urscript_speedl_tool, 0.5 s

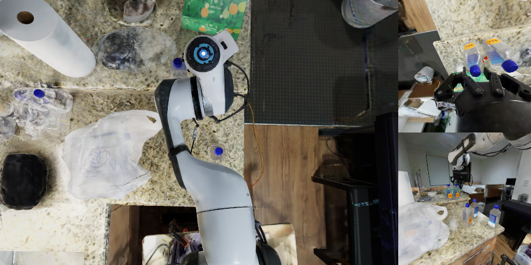R 34 805 324, 7 94 33, -98 0 19, 57. Camera 1091, 2 99 11, 100 -2 0

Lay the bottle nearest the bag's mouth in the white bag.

speedl(in_tool([-0.003, 0.001, -0.001, 0.00, 0.00, 0.00]), a=5)
rq_move(82)
